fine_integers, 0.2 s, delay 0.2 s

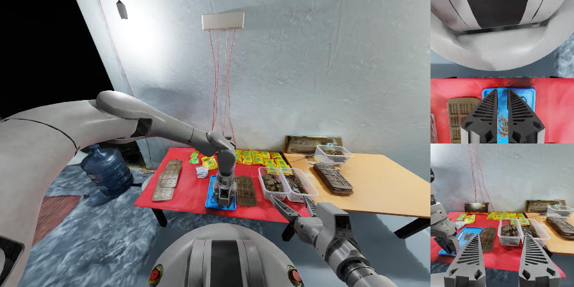R 333 -258 203, 92 0 -38, -1 -100 -2, 119. L 402 -12 39, -1 0 -100, 12 99 0, 27. Base. Camera 39 25 657, 84 1 -55, 1 -100 -1
33284,-25794,20338,-26034,224,-17418,11899,40241,-1221,3930,-1830,-31248,4,2723,0,0,0

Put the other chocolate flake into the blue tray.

33285,-25794,20339,-26034,224,-17418,11890,39101,241,3664,-1801,-31264,15,2940,-4,-1,-3
